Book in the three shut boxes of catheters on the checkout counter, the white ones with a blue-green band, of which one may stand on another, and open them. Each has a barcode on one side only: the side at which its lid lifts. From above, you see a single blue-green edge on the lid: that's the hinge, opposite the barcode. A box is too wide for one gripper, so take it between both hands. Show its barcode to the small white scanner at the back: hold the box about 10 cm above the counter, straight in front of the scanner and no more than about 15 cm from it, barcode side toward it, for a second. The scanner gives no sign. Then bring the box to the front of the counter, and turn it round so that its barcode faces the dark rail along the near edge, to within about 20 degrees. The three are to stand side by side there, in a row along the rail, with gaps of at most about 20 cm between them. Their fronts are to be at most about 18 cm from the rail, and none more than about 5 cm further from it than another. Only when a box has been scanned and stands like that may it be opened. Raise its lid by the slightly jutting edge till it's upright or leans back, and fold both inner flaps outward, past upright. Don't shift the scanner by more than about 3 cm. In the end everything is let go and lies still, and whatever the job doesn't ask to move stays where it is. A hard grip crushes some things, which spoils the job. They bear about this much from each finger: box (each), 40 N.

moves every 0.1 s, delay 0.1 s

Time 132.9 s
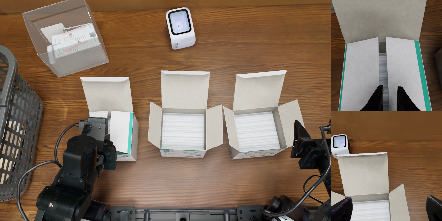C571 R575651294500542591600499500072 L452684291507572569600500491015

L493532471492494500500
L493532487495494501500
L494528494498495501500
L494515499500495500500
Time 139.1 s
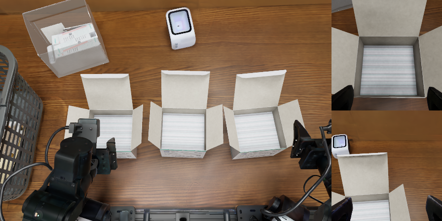C571 R575651294500542591600499500072 L449673290502573568600499498072

L474457504519498496500
L470443504530503498500
L479445504530509505500
L496453505524516511500
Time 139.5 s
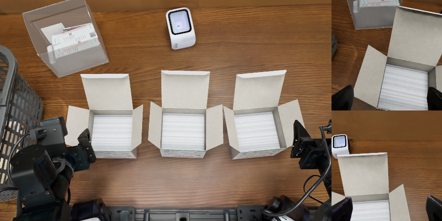C571 R575651294500542591600499500072 L434660291491558581598492517072

L512472505515518509500
L513484502509514507500
L512492501505511504500
L508494500504507504500
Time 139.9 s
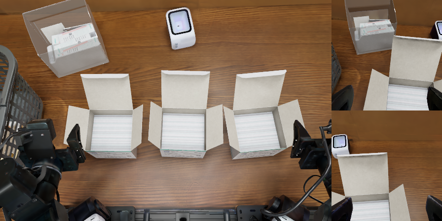C571 R575651294500542591600499500072 L434652292496545589600496506072

L506495500503504503500
L504496500502503503500
L502497500502502502500
L502499500
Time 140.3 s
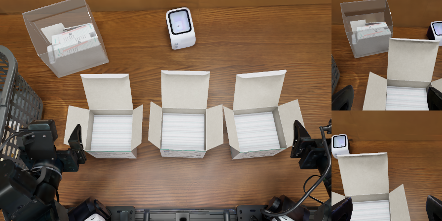C571 R575651294500542591600499500072 L435651292499543590600498502072

hold
hold
hold
L499502500
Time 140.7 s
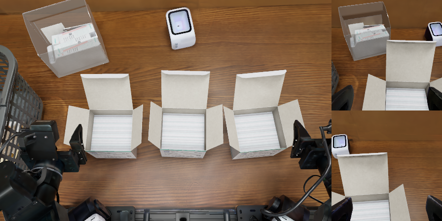C571 R575651294500542591600499500072 L436650292500542591600500500072

L499502500
L499502500
L499502500
L499502500
L499502500
L499502500
L499502500
L500502500
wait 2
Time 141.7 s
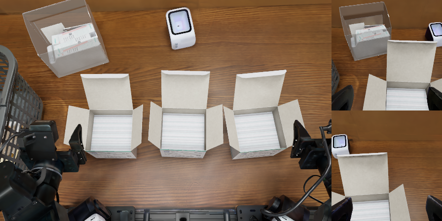C571 R575651294500542591600499500072 L435650292500542591600499501072

hold
L500502501
hold
hold
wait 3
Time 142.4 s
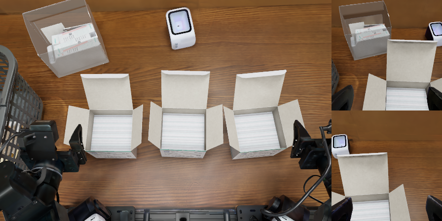C571 R575651294500542591600499500072 L435651292500542591600499501072

hold
hold
hold
hold
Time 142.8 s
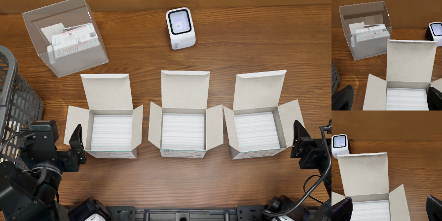C571 R575651294500542591600499500072 L435651292500542591600499501072

hold
hold
hold
hold
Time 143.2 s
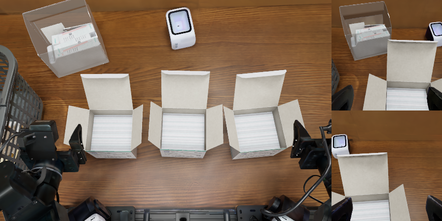C571 R575651294500542591600499500072 L435651292499542591600499501072

done
